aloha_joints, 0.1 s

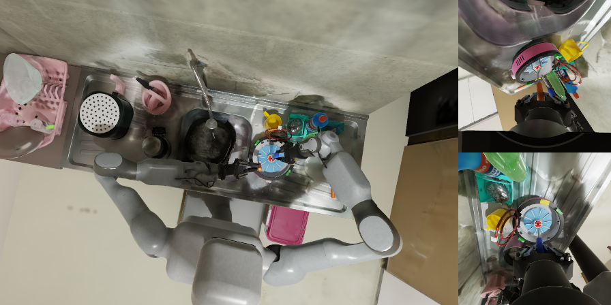R joints 76 44 -128 101 -122 -1 57, 397 -181 191, -14 42 -90, -96 -27 2, 20. L joints -2 -39 75 -123 152 -7 6, 338 -113 164, 31 -88 -36, 89 13 44, 19. Camera 263 3 1490, 8 2 -100, 20 -98 0
[-0.044, -0.682, 1.307, -2.148, 2.661, -0.118, 0.108, 0.21, 1.329, 0.771, -2.233, 1.757, -2.130, -0.018, 0.995, 0.22]

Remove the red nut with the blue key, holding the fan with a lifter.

[-0.026, -0.695, 1.317, -2.171, 2.681, -0.166, 0.183, 0.00, 1.318, 0.771, -2.234, 1.757, -2.133, -0.020, 0.981, 0.00]
